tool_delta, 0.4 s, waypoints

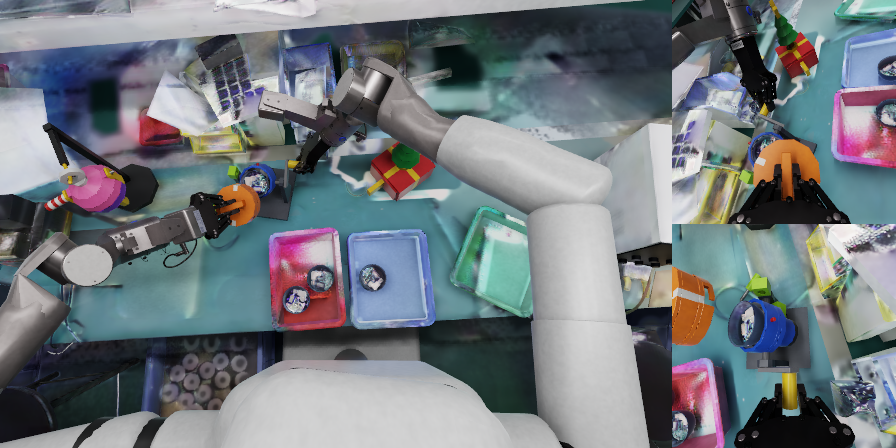R -108 737 341, -52 85 -7, 15 17 97, 18. L -229 669 222, 66 57 49, 30 40 -87, 12. Camera 855, -3 96 27, 100 4 0

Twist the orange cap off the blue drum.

R500500500500500500482 L433556490476483474488
